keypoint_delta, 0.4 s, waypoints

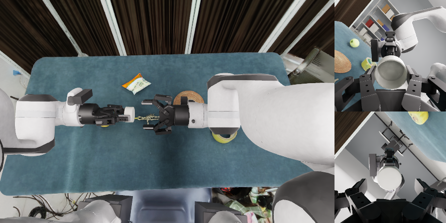R -80 591 222, -100 2 2, 0 70 -71, 85. L -139 588 223, 100 2 -1, 0 -72 -70, 51. Camera 818, 0 93 37, 100 0 0

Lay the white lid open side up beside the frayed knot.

R558491518491558492523537488 L482485489492608530478547474
